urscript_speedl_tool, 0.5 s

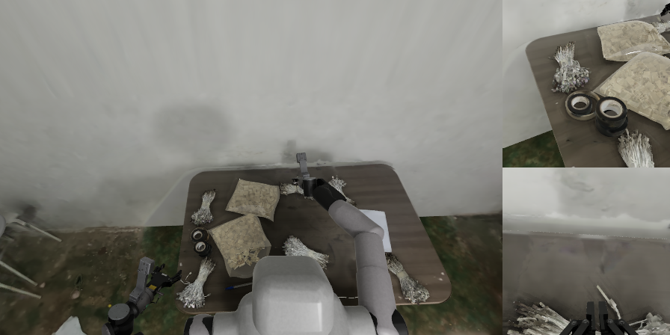R 216 1123 830, -4 73 69, 100 -1 7, 4. L -352 1060 343, 29 58 76, 94 0 -35, 70. Camera 1185, -2 78 63, 100 3 0

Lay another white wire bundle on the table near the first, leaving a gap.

speedl(in_tool([-0.003, 0.001, 0.014, 0.00, 0.00, 0.00]), a=5) # right
rq_move(247) # right
speedl(in_tool([0.000, 0.000, 0.000, 0.00, 0.00, 0.00]), a=5) # left
rq_move(0) # left
